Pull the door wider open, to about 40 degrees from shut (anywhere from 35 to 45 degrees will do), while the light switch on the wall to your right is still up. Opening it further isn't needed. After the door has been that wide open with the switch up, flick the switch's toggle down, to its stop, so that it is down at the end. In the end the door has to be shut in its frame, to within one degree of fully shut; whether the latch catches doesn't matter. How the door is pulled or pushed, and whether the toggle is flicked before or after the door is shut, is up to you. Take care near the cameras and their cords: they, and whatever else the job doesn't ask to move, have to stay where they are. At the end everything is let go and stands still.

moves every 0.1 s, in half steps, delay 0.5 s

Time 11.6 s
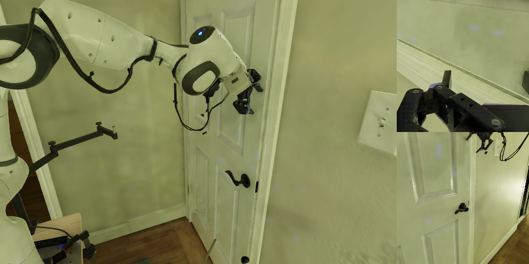C522 R557550447560564547540424551089e414505368

hold
hold
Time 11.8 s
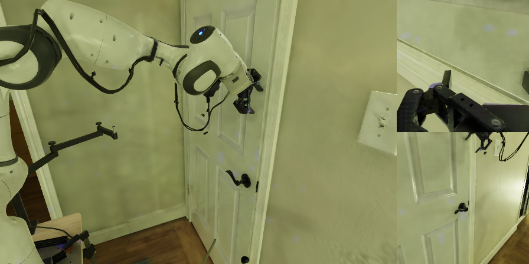C522 R558550449561564547539424552089e414505369

R497500497
R495500498
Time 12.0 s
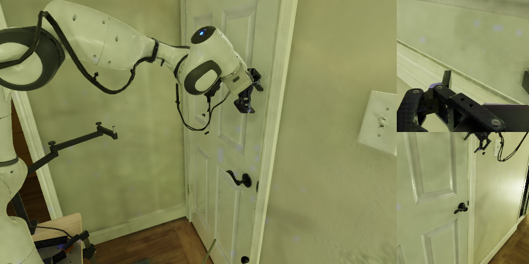C522 R559550450561564548539424552089e415506369

R495500498
R495500498
